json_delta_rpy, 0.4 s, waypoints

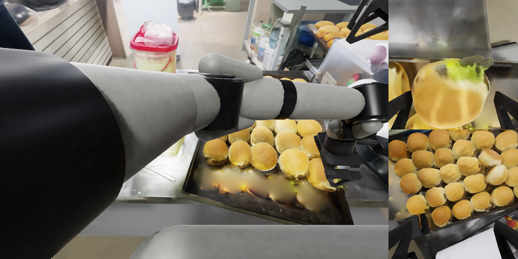R 523 -293 348, 21 36 -91, 87 -50 0, 89. L 351 -303 56, -6 -24 -97, -98 20 1, 89. Base. Camera 65 61 500, 70 0 -71, 0 -100 0

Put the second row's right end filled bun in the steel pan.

{"right": {"position": {"x": -0.1, "y": -0.1, "z": 0.0}}, "left": {"position": {"x": 0.0, "y": -0.8, "z": -12.6}, "rotation": {"roll": -0.4, "pitch": 0.2, "yaw": 0.3}, "grip": 0.94}}
